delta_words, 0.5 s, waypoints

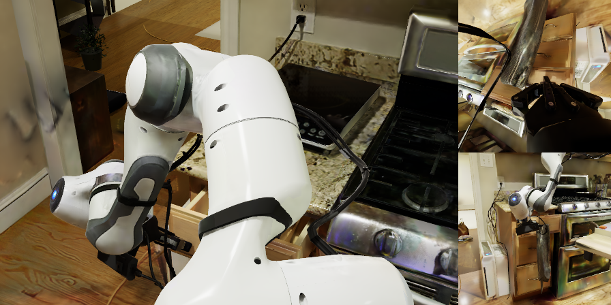R -100 858 964, 67 67 32, -62 26 74, 0. Camera 726, 0 53 85, 100 0 0

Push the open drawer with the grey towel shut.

R right 41 up 1 away 87 ccw 1 tipright 1 open 1
